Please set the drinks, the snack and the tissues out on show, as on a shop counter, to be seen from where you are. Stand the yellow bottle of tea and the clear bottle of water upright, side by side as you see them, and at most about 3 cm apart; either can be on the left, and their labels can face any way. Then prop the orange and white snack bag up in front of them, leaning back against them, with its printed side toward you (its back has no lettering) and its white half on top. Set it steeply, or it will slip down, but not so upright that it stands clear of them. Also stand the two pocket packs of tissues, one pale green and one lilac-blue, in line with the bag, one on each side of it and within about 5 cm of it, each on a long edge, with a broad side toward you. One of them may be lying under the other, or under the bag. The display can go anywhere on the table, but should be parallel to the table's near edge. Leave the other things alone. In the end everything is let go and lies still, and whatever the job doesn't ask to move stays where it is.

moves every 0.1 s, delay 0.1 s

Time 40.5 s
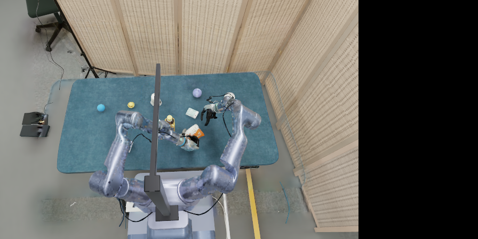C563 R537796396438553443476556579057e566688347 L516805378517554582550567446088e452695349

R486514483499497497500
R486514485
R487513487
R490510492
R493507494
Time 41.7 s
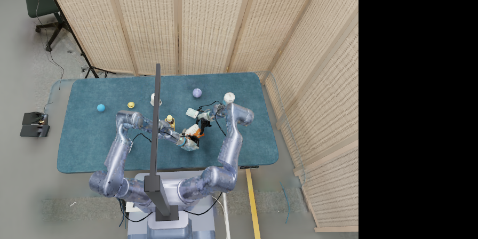C563 R530804386443555439475559576057e559687350 L516805378517554583550567446088e452694349

R500501500500500500460
R500500500500500500469
R500500500500500500488
hold
hold
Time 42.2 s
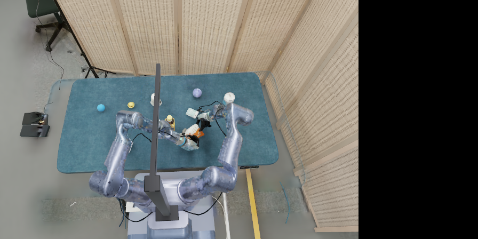C563 R530804386443555439475560576004e559687350 L516805378517554583550567446088e452694349

hold
hold
L500500499500501500518
L500500499500501500518
L500500500500500500516
L500500501500500500505
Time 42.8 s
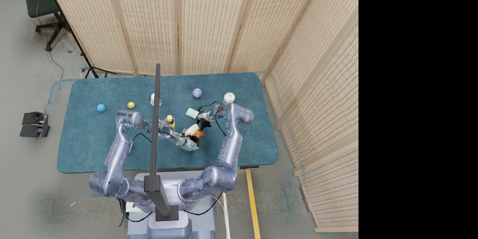C563 R530804386443555439475560576003e559687350 L516805378518554582550567445094e452694349

hold
hold
hold
L503492494
L505485487
